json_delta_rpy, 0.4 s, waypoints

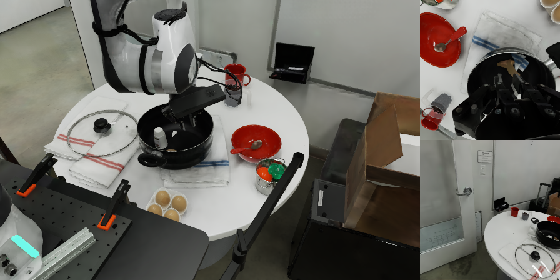R 506 -134 169, 16 -2 -99, -71 69 -12, 23. Camera -128 -437 753, 69 25 -68, 35 -94 1

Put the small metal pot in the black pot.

{"arm": {"position": {"x": -6.6, "y": -48.5, "z": 0.7}, "rotation": {"roll": 2.8, "pitch": -7.9, "yaw": -29.2}, "grip": 0.28}}
